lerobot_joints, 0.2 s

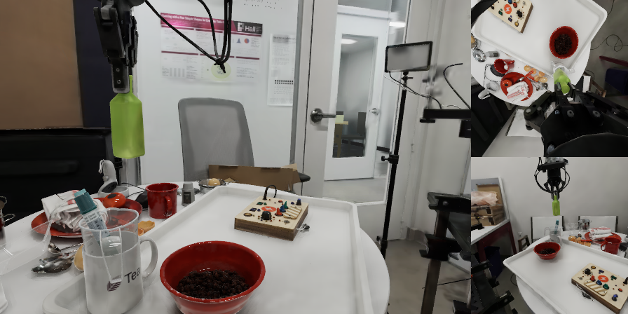R joints 3 29 13 -91 -10 120 -12, 669 159 337, 0 -3 -100, -52 85 -2, 19. Camera 348 474 310, 40 -90 -18, -91 -41 2
{"j1.pos": 3.4, "j2.pos": 29.3, "j3.pos": 12.7, "j4.pos": -91.4, "j5.pos": -9.8, "j6.pos": 120.2, "j7.pos": -12.1, "grip.pos": 23}

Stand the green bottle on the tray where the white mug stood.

{"j1.pos": 0.8, "j2.pos": 26.7, "j3.pos": 12.2, "j4.pos": -95.9, "j5.pos": -7.4, "j6.pos": 122.5, "j7.pos": -11.6, "grip.pos": 0}
